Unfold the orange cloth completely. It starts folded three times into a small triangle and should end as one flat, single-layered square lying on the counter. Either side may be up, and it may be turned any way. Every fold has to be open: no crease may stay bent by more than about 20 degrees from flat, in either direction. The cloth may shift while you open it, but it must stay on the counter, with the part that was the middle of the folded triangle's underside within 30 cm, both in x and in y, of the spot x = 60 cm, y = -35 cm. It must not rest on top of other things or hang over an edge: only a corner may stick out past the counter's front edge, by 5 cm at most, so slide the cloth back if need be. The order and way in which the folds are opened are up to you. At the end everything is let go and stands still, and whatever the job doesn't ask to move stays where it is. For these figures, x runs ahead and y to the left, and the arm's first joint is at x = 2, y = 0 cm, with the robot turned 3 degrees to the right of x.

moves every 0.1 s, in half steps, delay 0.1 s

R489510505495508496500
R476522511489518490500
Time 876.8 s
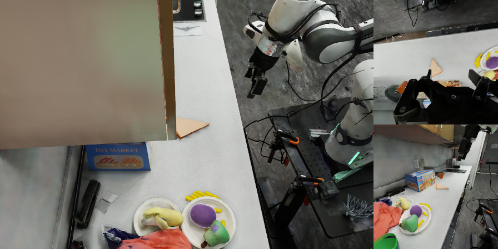C551 R551697444479598503495502400088e682620447

R459540517484526486490
R440550522482530483490
R425558524483530485483
R416564525483528485491
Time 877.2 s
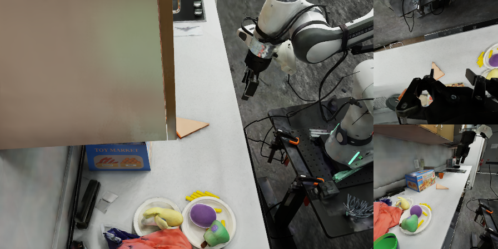C551 R546705447486599498483495402072e673619447

R423556521485524488493
R423556521488522489489
R421556522488522489489
R420556523486522490492
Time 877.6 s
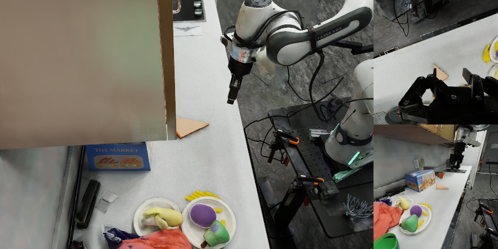C551 R538714449491599494474492404057e659618447

R416560525486524490489
R414562529488524489489
R412564530488524489489
R430544521490518492495
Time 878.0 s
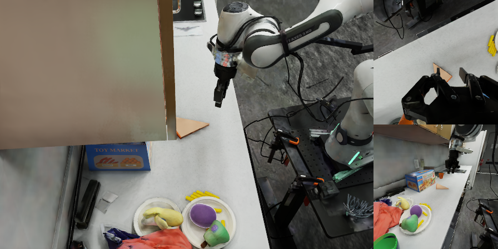C551 R529724453496599488464488408046e645619447

R428544520490518492490
R424544522490518492490
R419548526489520490493
R412552530488522489493
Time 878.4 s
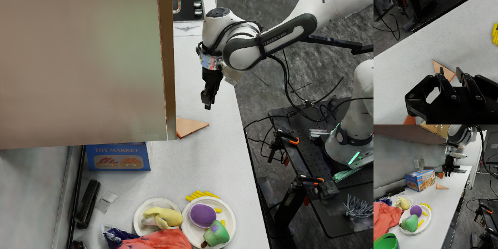C551 R519732457498599484455485412035e629624448

R411554531487524487493
R416548528487522487493
R414544529486524485500
R411542528485526484500
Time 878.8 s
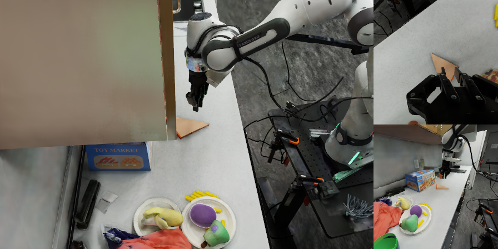C551 R508741461501598478445482418028e616631450

R422532524486522485500
R419532526485524484500
R417534527485526484500
R434524519487520487500
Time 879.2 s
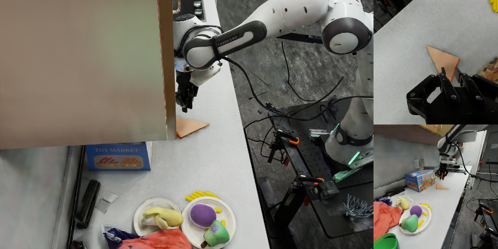C551 R500745464504596472437481425028e606639453

R435526520486520485500
R439524516486522485500
R447516513487520487500
R450518511487520487500
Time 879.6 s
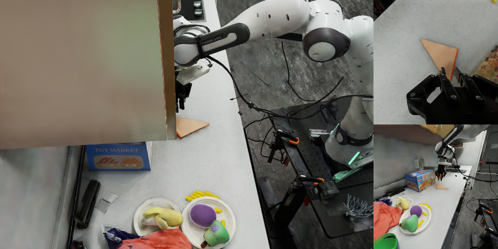C551 R493750467507594466429481432028e598648456

R456518509487520487500
R461516506488520489500
R467514504489516490500
R472512501489514490500
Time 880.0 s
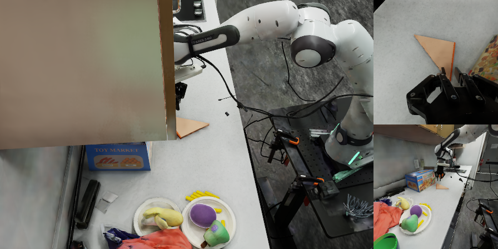C551 R489753469508592462423482439028e593655459

R477510498489514490500
R479510497489514490500
R482510497489516490500
R482510497489514490500
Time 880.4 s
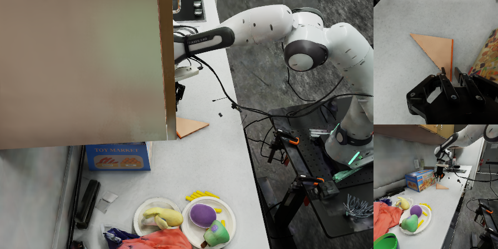C551 R487755470509591458419482444028e590660461

R485504498491512494500
R488500496492508495500
R490496495493506497500
R493492493495504496500
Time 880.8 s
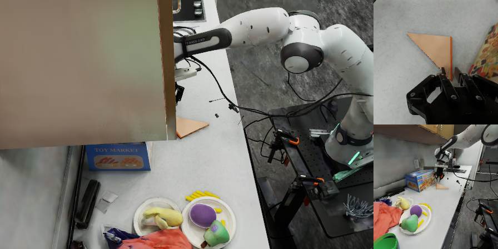C551 R486757470509590457417483447028e589663462

R493492493495504496500
R494492494495504496500
R495494496
R497498499
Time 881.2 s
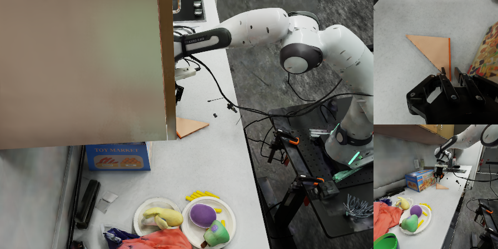C551 R486756469510589455416483449028e588664463

hold
hold
hold
hold
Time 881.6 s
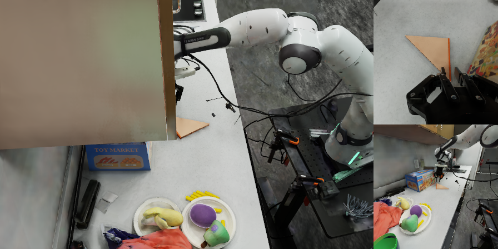C551 R485756469510588454416483449028e588665463

hold
R500518496
R500538496
R500544496
R497546499
R497534502
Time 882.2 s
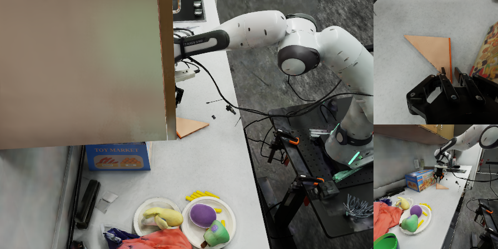C551 R486761468511588453415484449028e587667463

R496522505
R496512505
R496510505
R496510505
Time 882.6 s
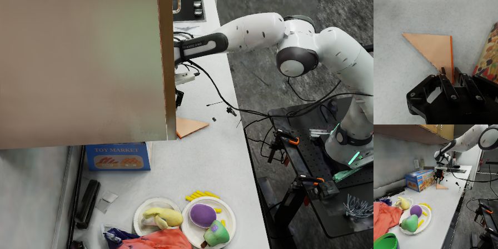C551 R486762468511588453415484450028e587668463

R496510505
R496510505503500505471
R496510505503500505471
R499506506506508506475
R504500507509516506485
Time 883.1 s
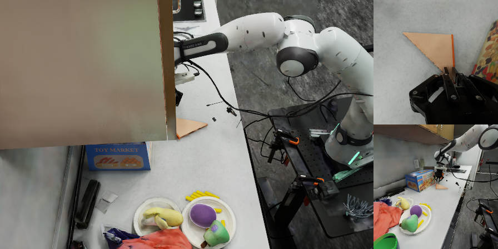C551 R484763469509588454415483451008e587666463

R513492509513530506492
R516486514519540507492
R525480513522546505492
R535474511522550505492
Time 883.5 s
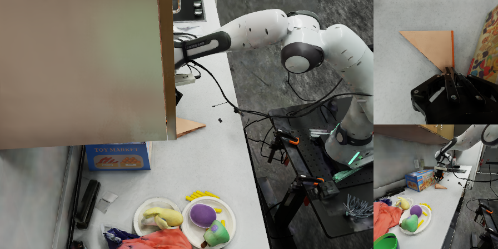C551 R482762471498591460409481463008e590660460

R543468504523546502492
R550462496523542502492
R547466491516528499492
R546474490510518496492
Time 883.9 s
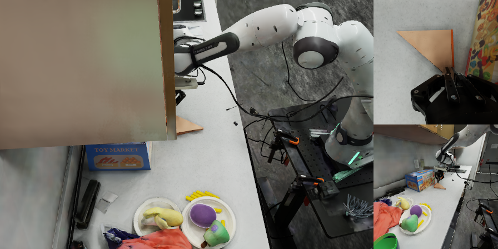C551 R483760472487595471404481480009e595651455

R540480496504510495492
R534484502502506496492
R531486504
R527484502
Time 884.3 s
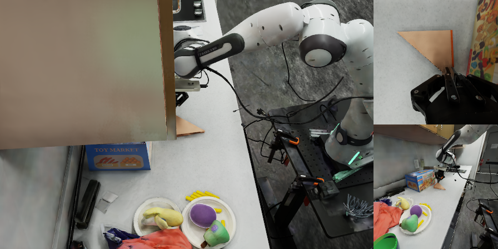C551 R486760472487595473403481483009e597647453

R521484499
R515486498
R510492496
R504498500
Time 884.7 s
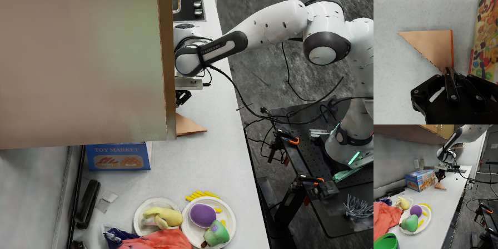C551 R488757472487595473403482484008e599645452

R501504502
R498504504
R498504504
R497504502
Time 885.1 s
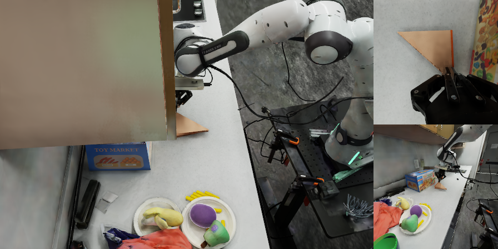C551 R489757472487596474403483484008e599645452

R497504502
R496504500
R496502500
R496502500
R496502500
R495490496515500502492
R496476490531500504492
R497464481544500505492
R506452468548500508492
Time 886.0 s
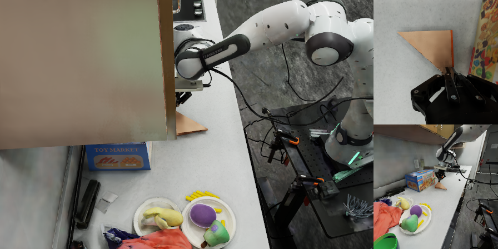C551 R487756472487598486403485481008e600644448

R514448463549500509492
R521448465549500509492
R524454468549500509492
R526458467549500509492
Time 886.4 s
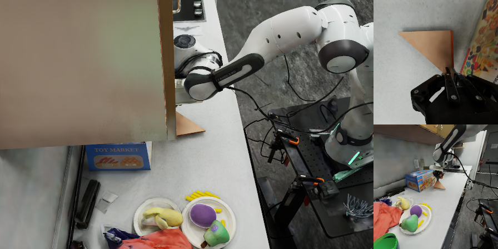C551 R486749467484598514404487477008e604640437

R525464465547500510492
R524466463546500509492
R523470462546500509492
R520472461546500509492
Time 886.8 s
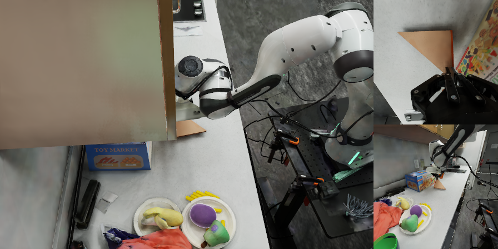C551 R488744462480590540404490474008e609638426

R519478459548500508492
R517484460549500506492
R516490461551500505492
R512492464553500504492
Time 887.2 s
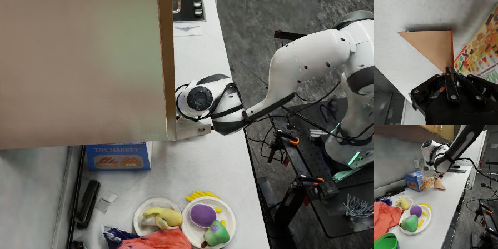C551 R490740453475574563405493470008e613640414

R511494465553502504492
R505494463554502506492
R500494462556502507492
R497494462555500508492
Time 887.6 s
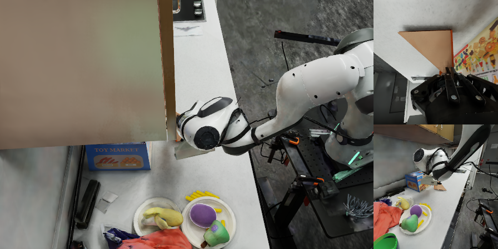C551 R493740448474558577405497470008e615645403

R493496474541500505492
R492498477538500504492
R491498482533500503492
R492500484530500502492
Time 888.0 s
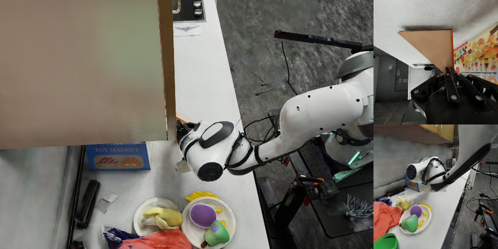C551 R493740443472540587405500469008e616654393

R494502483527500502492
R495502489519502500492
R495504489519502500492
R497504488521502499492
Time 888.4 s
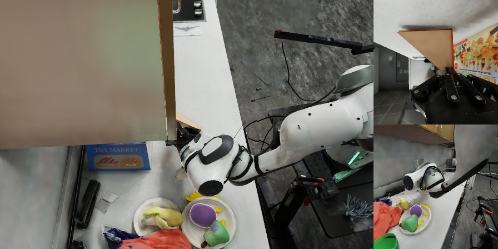C551 R493740441471530591405501469008e616660389

R497506488521500499492
R500508488518500498492
R499508491513500499492
R498506494508502497492
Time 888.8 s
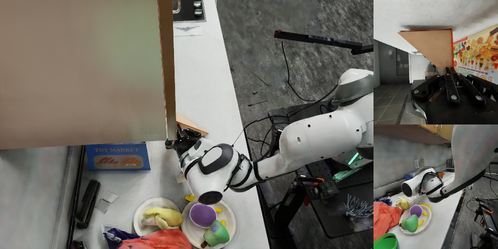C551 R493740439471522593405502469008e615664386

R498506497
R497504499
R500506500
R501506502
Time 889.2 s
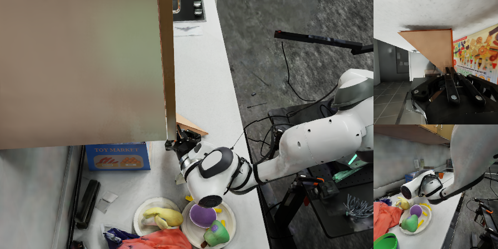C551 R493740439471521593405502469008e615665385

R501508502
R501508502
R500508500
R500506500
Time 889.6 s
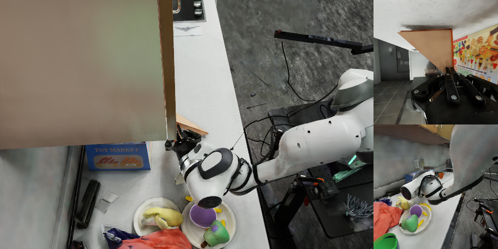C551 R493740439471519594405503470008e615666385

R500506500
R502506499
R503506498
R503504498
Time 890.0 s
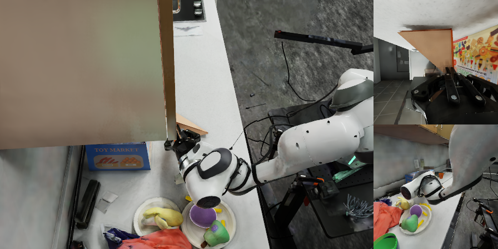C551 R492740439471520594405504470008e615666385

R503504498
R504504500
R504504500
R504504500
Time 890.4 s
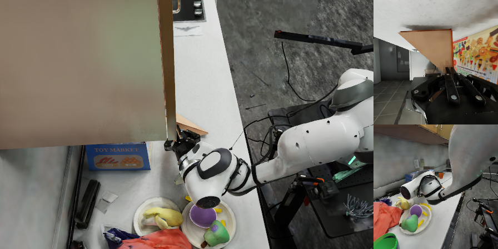C551 R492740439472520594405504470008e614666385

R503504501
R503504501
R503504501
R503502501
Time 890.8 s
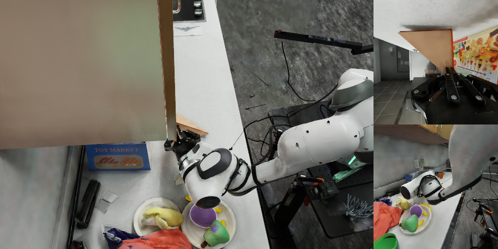C551 R492741439472521594405504470008e614666385

hold
R502496503
R499494503
R499494503
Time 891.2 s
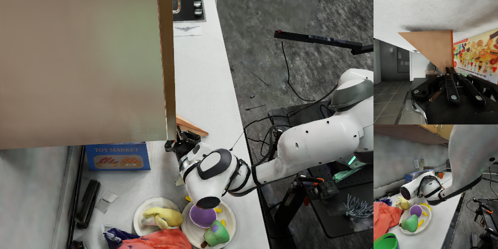C551 R493742439472521594404504471008e614666385

R501494502
R500494500
R500494500
R501494502
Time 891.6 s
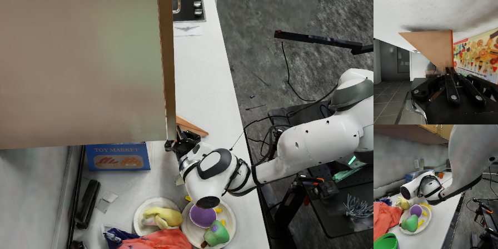C551 R493741439472522594404504471008e614666386

R501496502
R501496502
hold
hold
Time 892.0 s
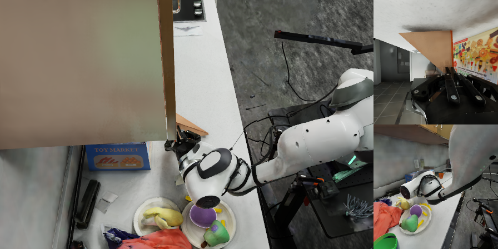C551 R493741439472522594404504471008e614666386

hold
hold
hold
hold
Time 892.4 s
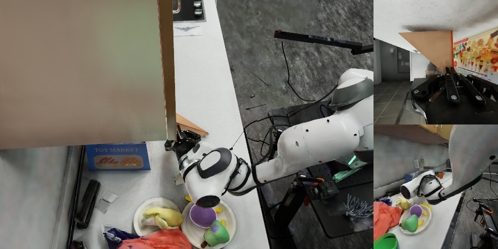C551 R493741439472522594404504471008e614666386

hold
hold
hold
hold
